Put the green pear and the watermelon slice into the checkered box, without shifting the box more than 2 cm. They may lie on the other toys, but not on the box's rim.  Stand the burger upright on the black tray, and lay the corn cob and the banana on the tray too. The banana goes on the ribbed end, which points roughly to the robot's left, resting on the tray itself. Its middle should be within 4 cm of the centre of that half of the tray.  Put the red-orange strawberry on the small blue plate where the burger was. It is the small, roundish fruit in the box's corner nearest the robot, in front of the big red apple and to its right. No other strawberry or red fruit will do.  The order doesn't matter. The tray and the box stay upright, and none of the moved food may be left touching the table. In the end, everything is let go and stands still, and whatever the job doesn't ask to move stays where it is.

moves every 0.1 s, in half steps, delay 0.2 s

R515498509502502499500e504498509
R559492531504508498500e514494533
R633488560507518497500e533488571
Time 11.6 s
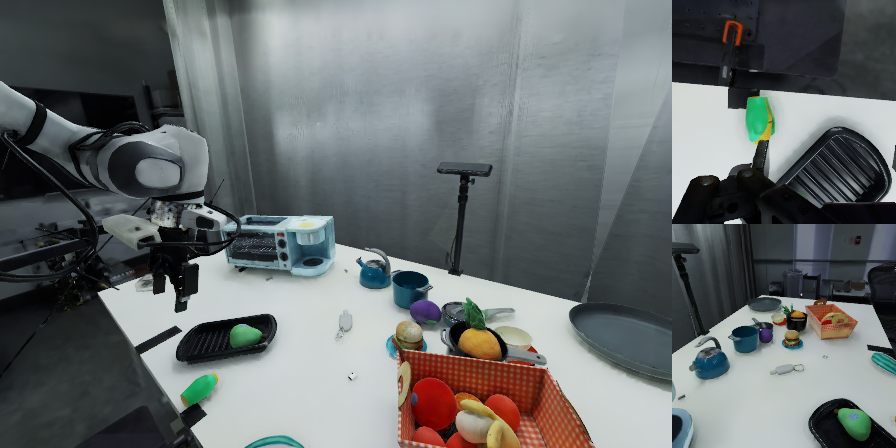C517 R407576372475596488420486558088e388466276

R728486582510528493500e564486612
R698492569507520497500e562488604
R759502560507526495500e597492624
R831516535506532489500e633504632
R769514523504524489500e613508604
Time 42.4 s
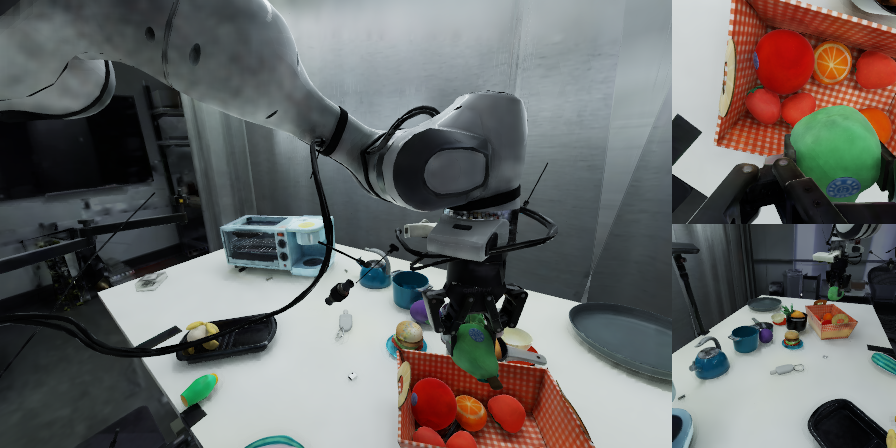C517 R545580334500600497600500500053e435475310

R554550494504528500490
R548566499504526498490
R542580506503524497490
R534574509503520497490
R529584511503514497490
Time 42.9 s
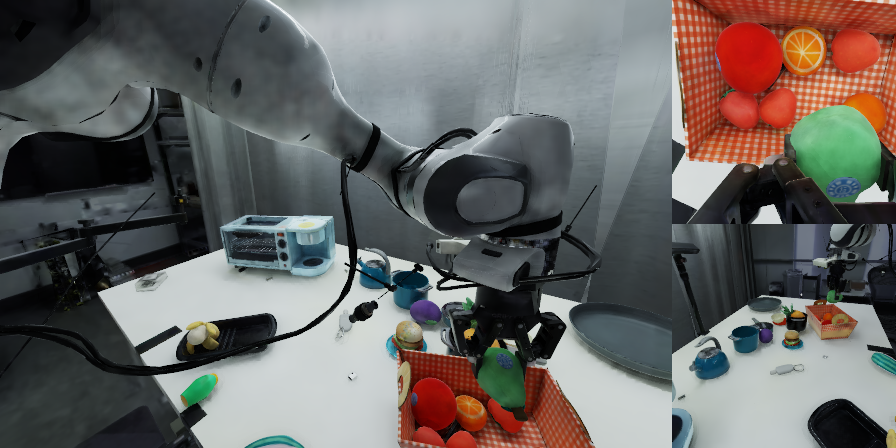C517 R552588329498600499599501483053e442480313

R524590511503510497490
R521580513503508497490
R516584513503506497490
R515586513505504496490
R514578511505504496490
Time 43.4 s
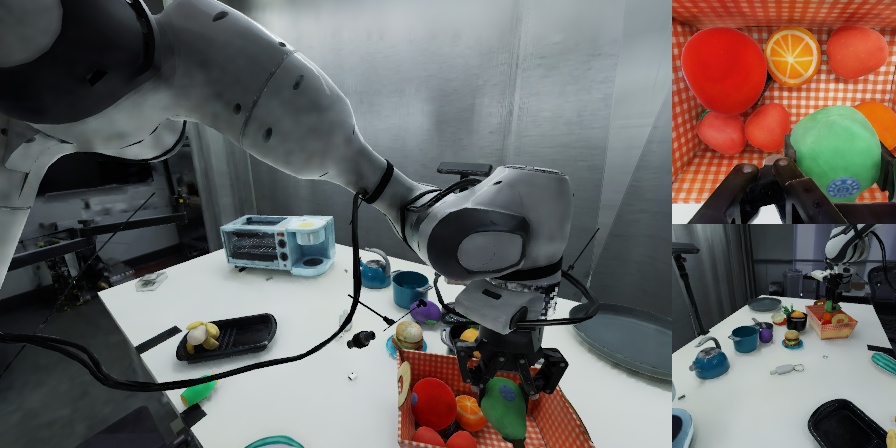C517 R555602329498600498597501477053e447486317

R513568510
R512558508
R513550510
R511536510506498498490
R511524510506498498490
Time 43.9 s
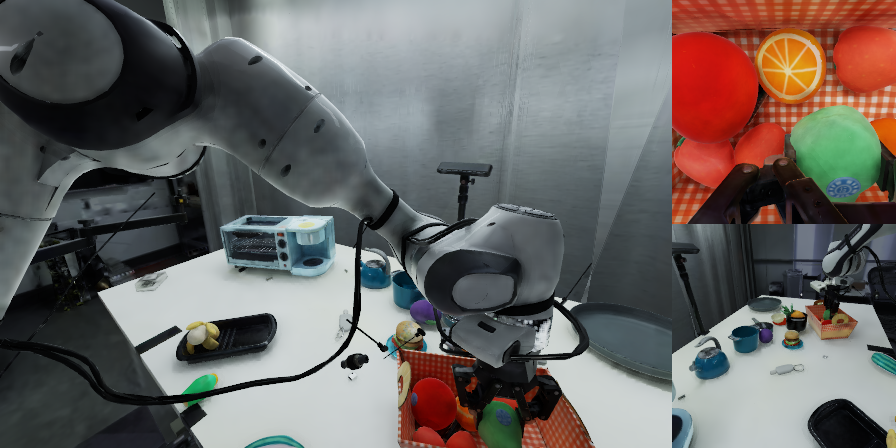C517 R555614329499600497597501475053e451490320

R513514510506498498517
R513508510505498496517
R513508510505498496517
R513508510506498498511
R510486509
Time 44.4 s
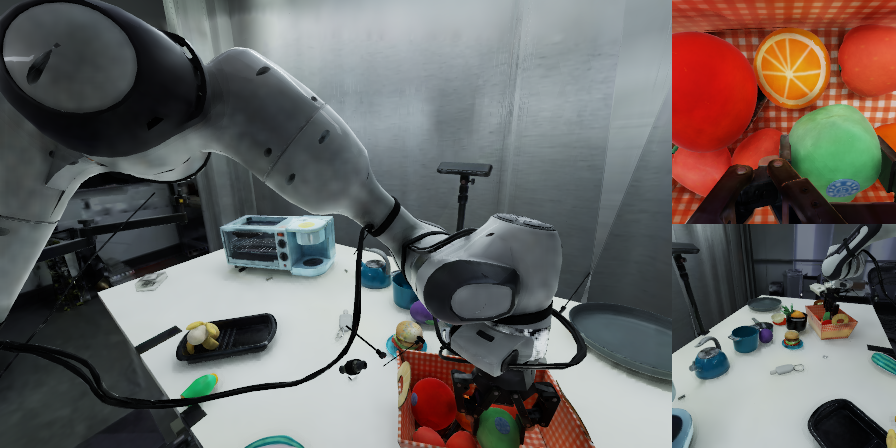C517 R555616329499600498597501475063e452492321

R509464505
R508440503
R500420500
R492406497
R484396494
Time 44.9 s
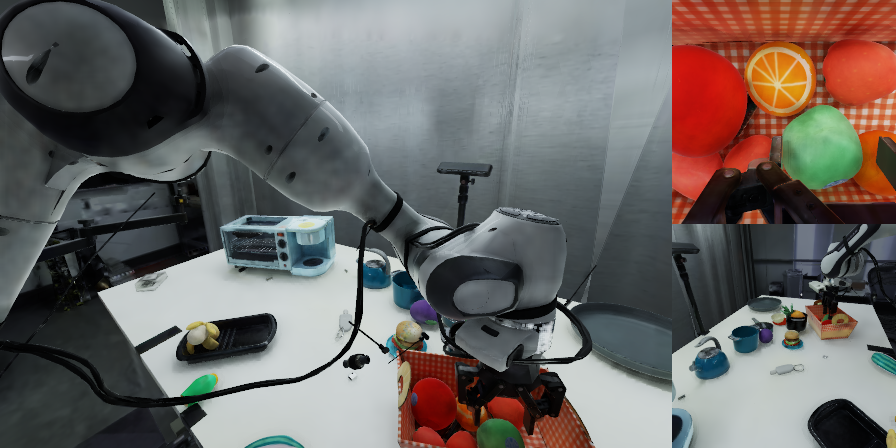C517 R558613331501600500597499476070e452491320

R480394494
R477396492495500504500
R475406493495502504500
R474414491493504505500
R476440491493504505500
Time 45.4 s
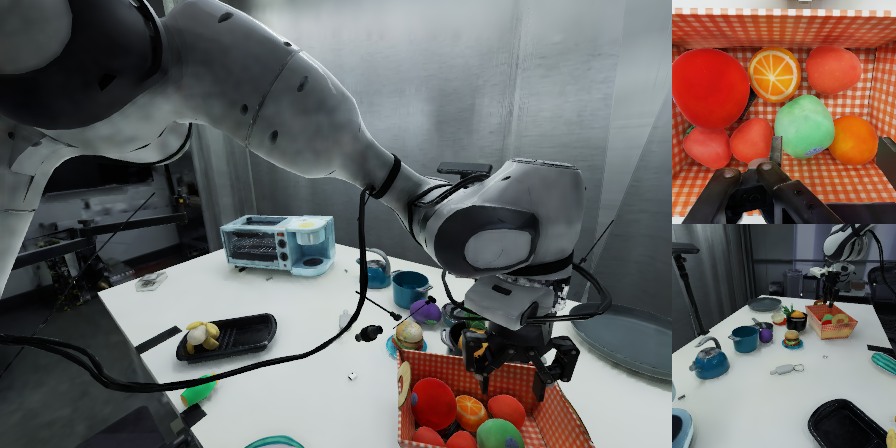C517 R559597331502600503597498477070e448486317

R476462491492504506500
R478480490492506506500
R478488490492506506500
R480490489492506506500
R480490489492506506500
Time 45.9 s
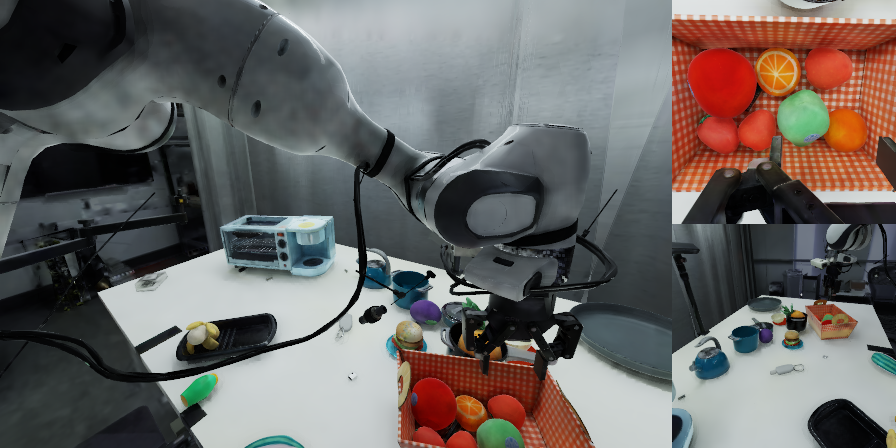C517 R559589332502600504598498478070e445483315

R483490492493504505500
R489490496
R495492498
R499496498
hold
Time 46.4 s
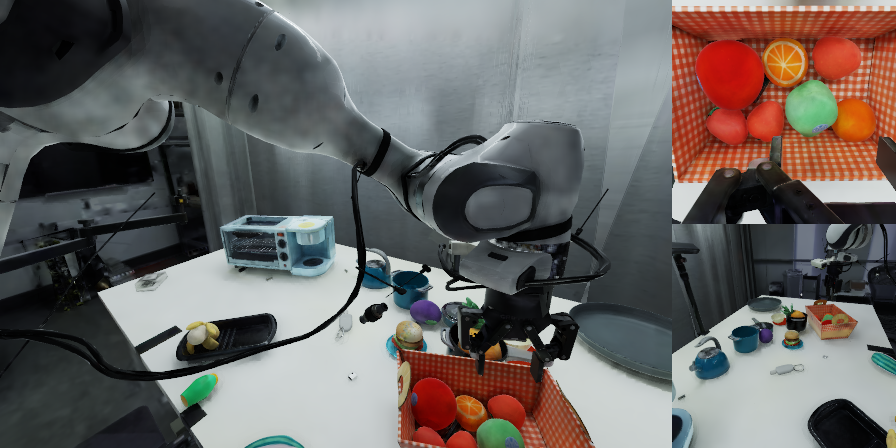C517 R556588330500600500597500476070e444482315

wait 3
R496504506500496500500e498498501
R484508522502488499500e492494501
R463514545503474501500e483488501
R435524572503458503500e470482500
R407530597505440502500e457472497
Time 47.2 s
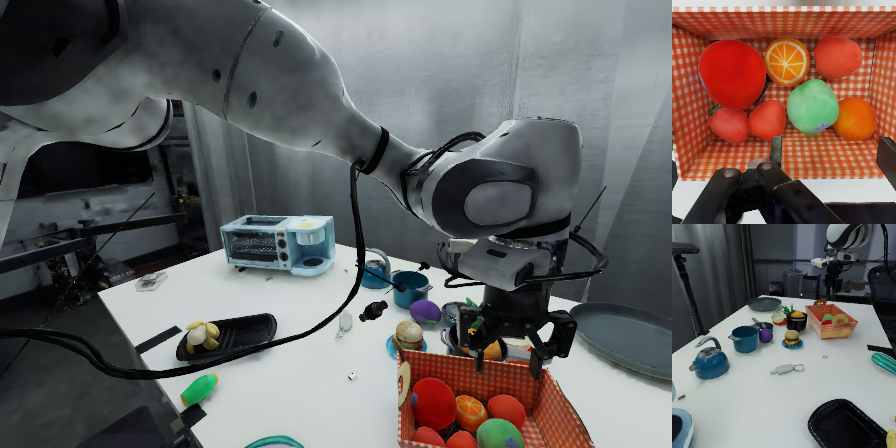C517 R556588331499600500597500477070e443482315

R378534616508424503500e445464493
R352538627511410500500e433458486
R324538631513400499500e423452479
R299540629513388499500e416448471
R274538622513380499500e412448462
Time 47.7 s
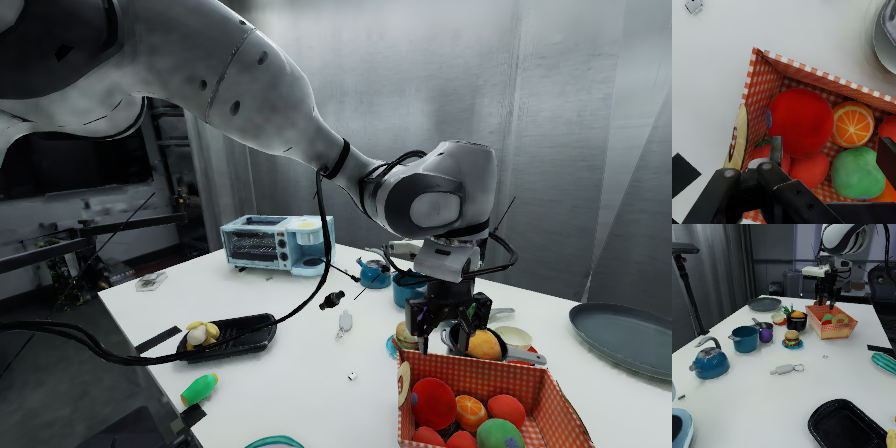C517 R537594352494600500598506517070e437479317

R257536608514372496500e409448452
R244534587515366495500e407450442
R237532562515362495500e408454433
R237528536515360495500e411458425
R245526510515362494500e417462418
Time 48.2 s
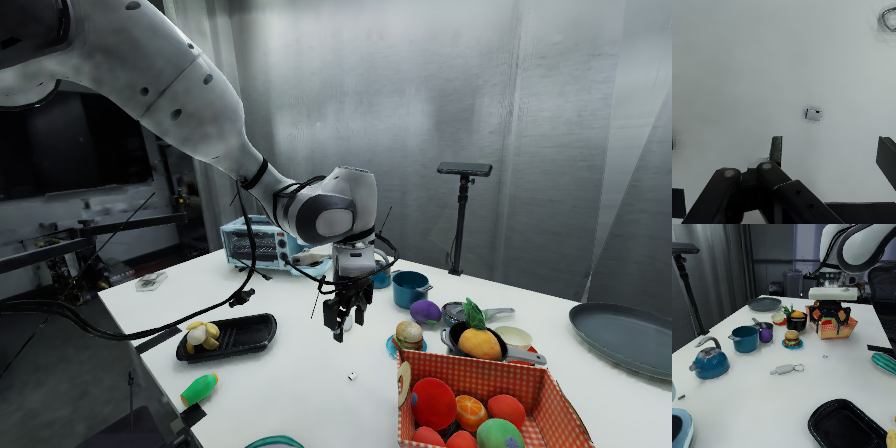C517 R494602377491600499558506581070e423472314

R259526487514364492500e423468413
R278524466514368492500e431474410
R302524451514374492500e438478412
R328522440514382492500e447484412
R354520435512392493500e454488415
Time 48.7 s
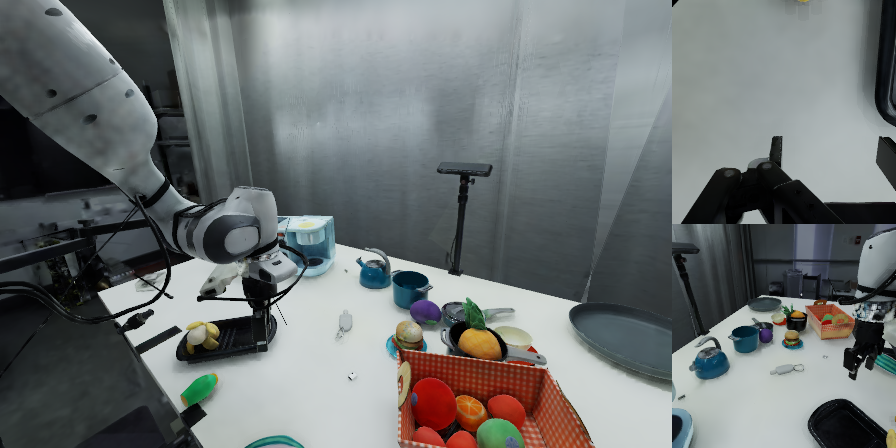C517 R447608380493600496477502597070e409466304

R383518435512406493500e462492423
R409514441512420493500e470494430
R436510454511438495500e477498442
R460506467509456496500e483498455
R480500485510472498500e489500470
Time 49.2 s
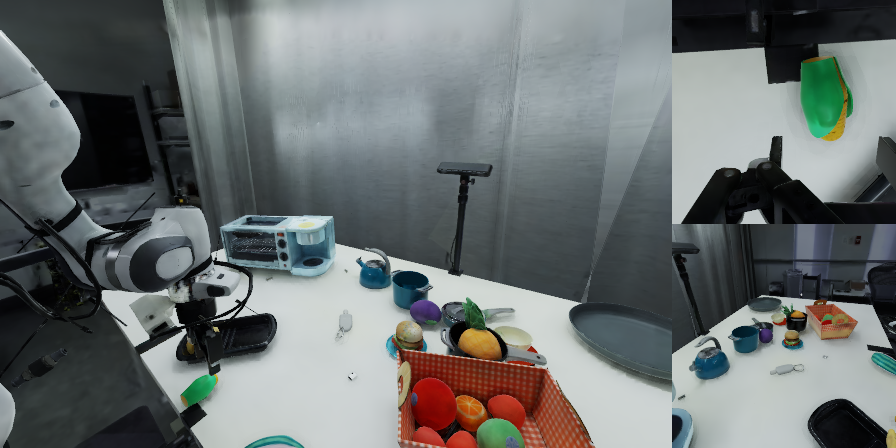C517 R420613369498600496425501567070e402464293

R494498496510484498500
R501498502508490499500
R502498504508492499500
R502500504508492499500
R502500504508494499500
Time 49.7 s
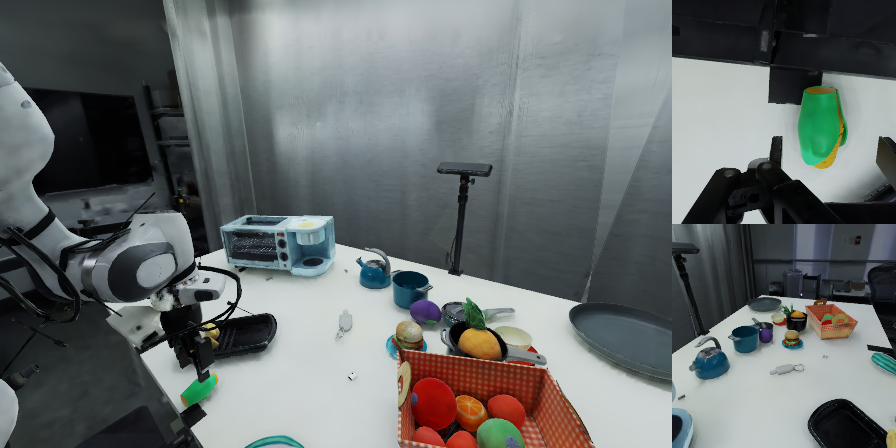C517 R417614366499600497418501557070e400464289

R501500502506496499500
hold
hold
hold
hold
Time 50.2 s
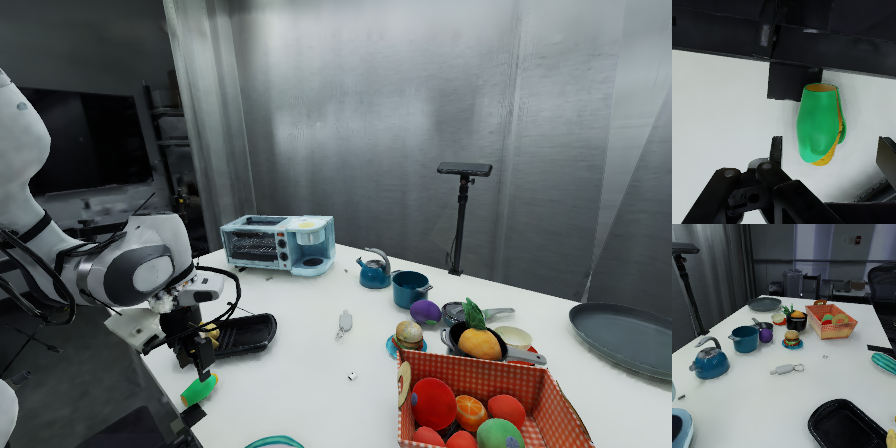C517 R417614366500600500416500554070e400464289

hold
R500522500500494500500
R499538498500490500500
R499544498498490501500
R499550498496492502500
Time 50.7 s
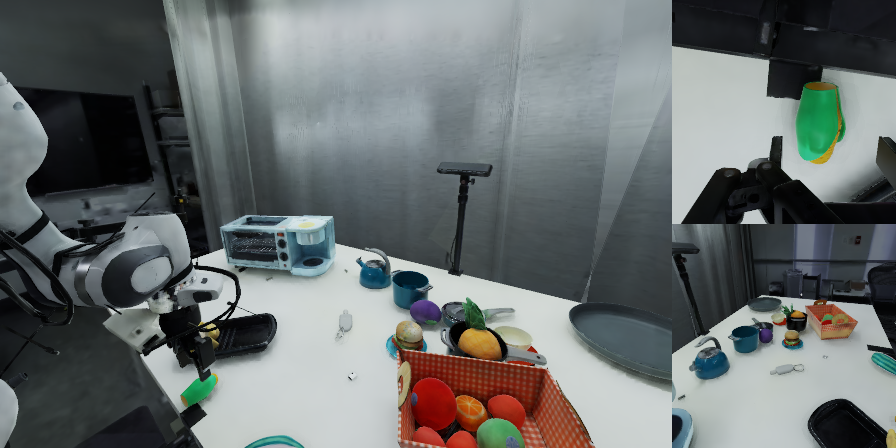C517 R417614366500600501415500553070e400464289

R501548502496494500500
R502546504
R502542504
R503538503
R504536505
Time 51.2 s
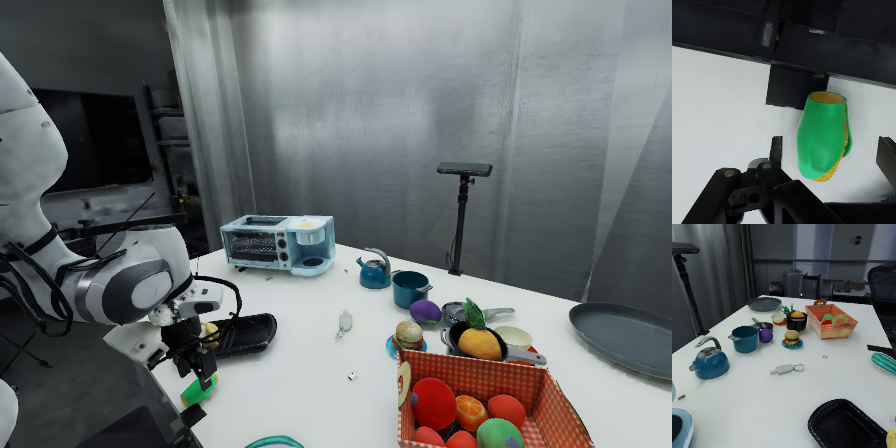C517 R416620365500600502413499549070e402464295

R505534507
R505534507
R505528507
R505522507
R504518509
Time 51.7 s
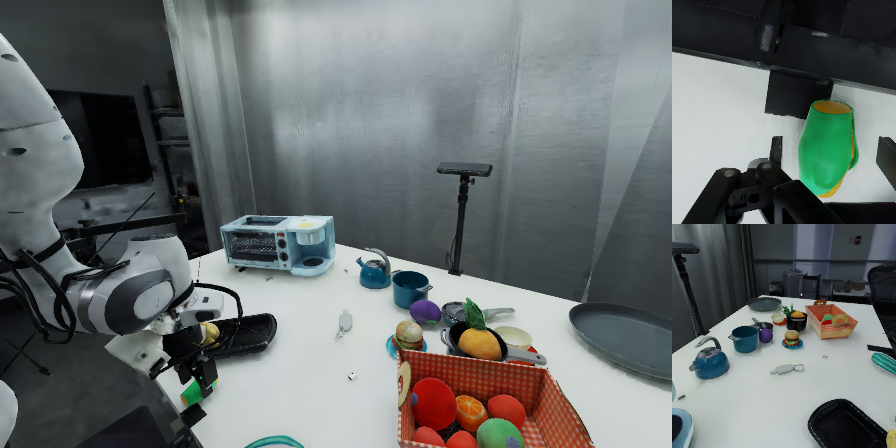C517 R416624365500600502413499549070e403465301

R505514511
R505512511
R504512509
R503512507
R502510506
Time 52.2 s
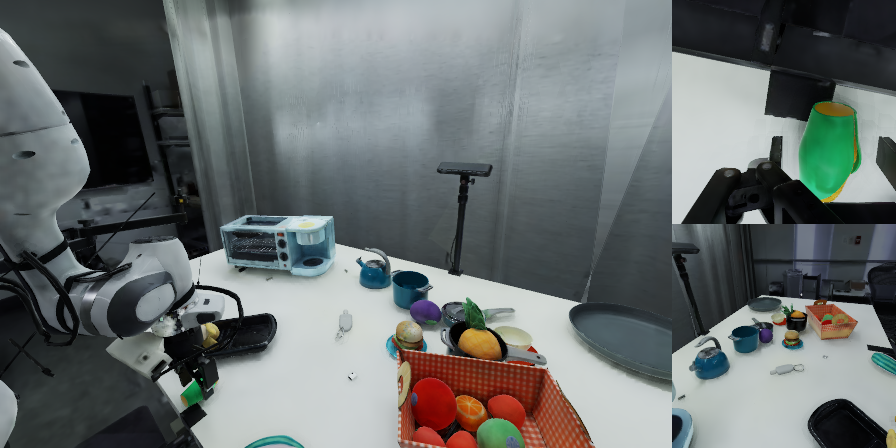C517 R416625365500600501412500548070e403465303

R502506504
hold
hold
hold
R499496498
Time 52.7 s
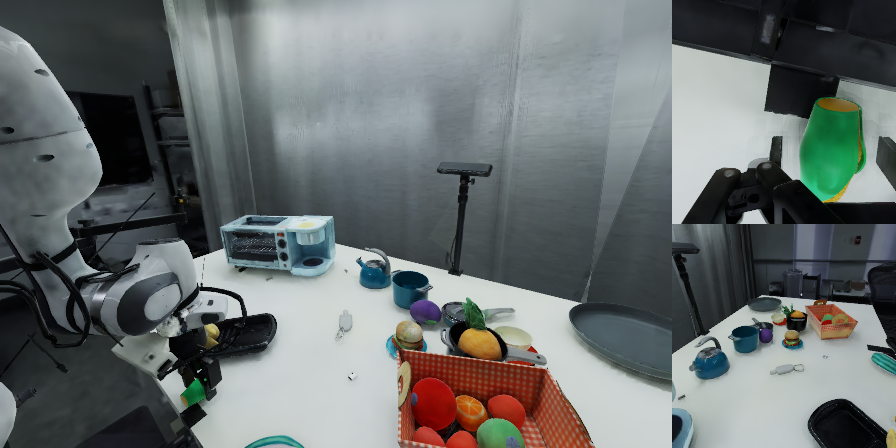C517 R417626366500600500412500548070e404466307

R499496498
R499496498
R499496498
R498496496
R498496496
R498496496
R498496496501500502460
R498496496501500502460
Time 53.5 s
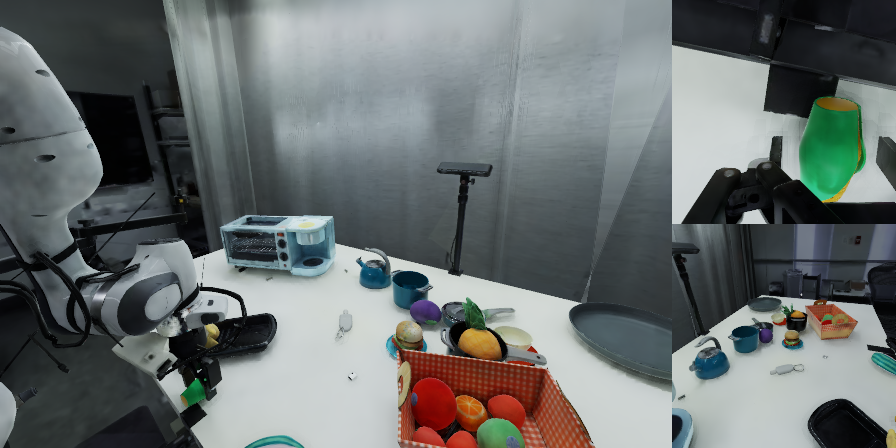C517 R417626366500600500413500549070e404466307

R498496496501500502460
R498496496501500502460
R499498498500498500460
R497498499500498500460
R498476501500498500460
